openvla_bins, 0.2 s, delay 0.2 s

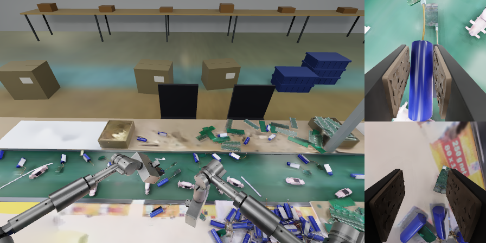R 63 419 777, -1 75 66, 44 -59 67, 37. L -119 266 921, 47 39 79, 54 58 -60, 20. Base. Camera 890, 0 -75 -66

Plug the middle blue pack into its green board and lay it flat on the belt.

131 128 130 128 134 133 122 127 123 135 134 120 128 0 128 128 128
